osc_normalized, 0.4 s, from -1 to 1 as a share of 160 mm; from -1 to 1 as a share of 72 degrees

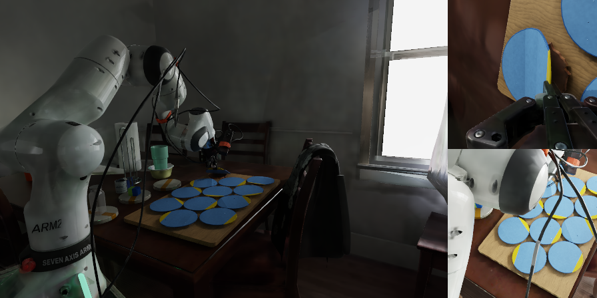R 732 308 75, 47 27 -84, -73 -42 -54, 2. Camera -123 -622 437, 69 69 -21, 70 -71 -4

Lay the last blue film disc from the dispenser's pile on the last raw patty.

[-0.009, -0.004, 0.004, 0.000, 0.000, 0.000, 1.00]
